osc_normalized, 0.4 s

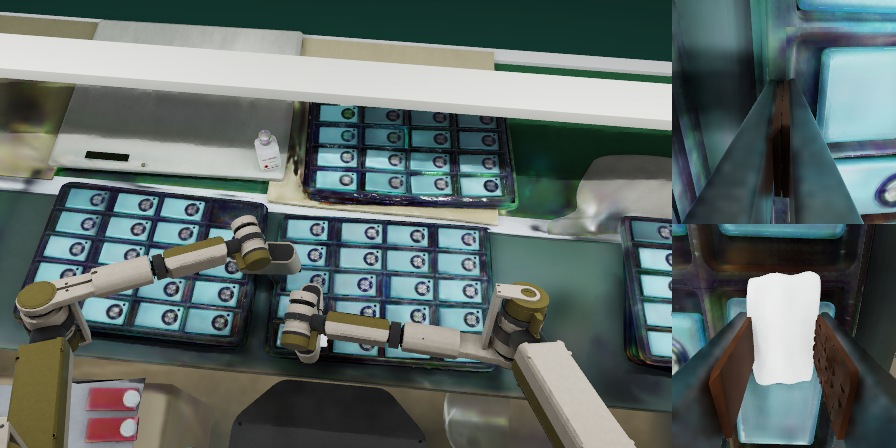R 351 53 39, 0 -4 -100, -100 -2 0, 30. L 492 160 37, 1 -12 -99, 2 -99 12, 0. Camera 70 -13 1261, 43 3 -90, 9 -100 1

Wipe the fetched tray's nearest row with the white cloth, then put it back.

[0.003, -0.123, 0.001, -0.005, 0.003, 0.009, 0.44, 0.001, -0.002, 0.002, 0.000, 0.000, 0.000, 1.00]
